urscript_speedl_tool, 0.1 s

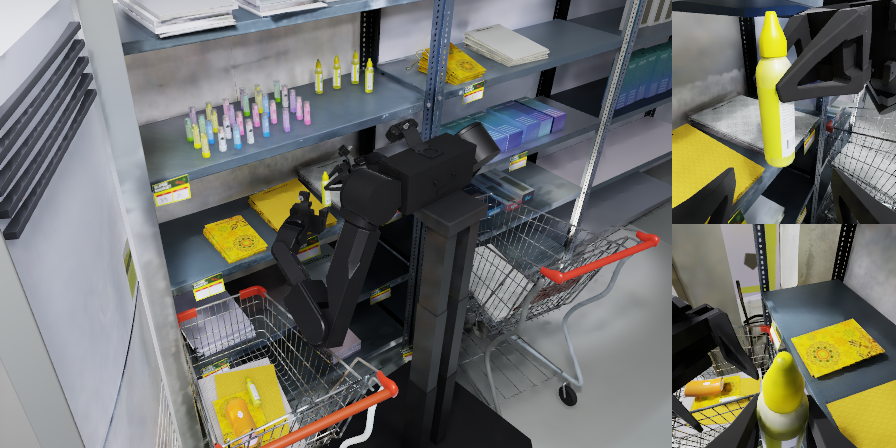R -29 944 1598, -92 31 -23, -24 1 97, 27. L -54 987 1537, 43 0 90, 90 1 -43, 59. Camera 1214, 0 56 83, 100 0 0

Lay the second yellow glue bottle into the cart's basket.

speedl(in_tool([-0.006, 0.001, 0.007, 0.00, 0.00, 0.00]), a=5) # right
rq_move(255) # right
speedl(in_tool([0.000, 0.000, 0.000, 0.00, 0.00, 0.00]), a=5) # left
rq_move(101) # left
